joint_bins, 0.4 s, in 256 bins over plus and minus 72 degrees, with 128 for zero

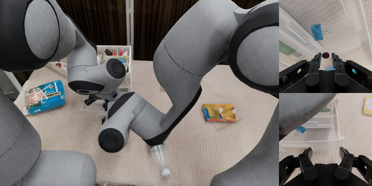R joints 8 19 48 -144 -104 136 96, 325 126 82, 67 6 -74, 8 -100 0, 65. L joints 5 1 -8 -156 75 152 3, 409 266 94, 26 44 -86, -86 52 1, 26. Camera -110 19 793, 63 4 -77, 7 -100 0

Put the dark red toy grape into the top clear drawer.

128 128 128 128 128 128 128 75 128 128 128 128 128 128 128 72
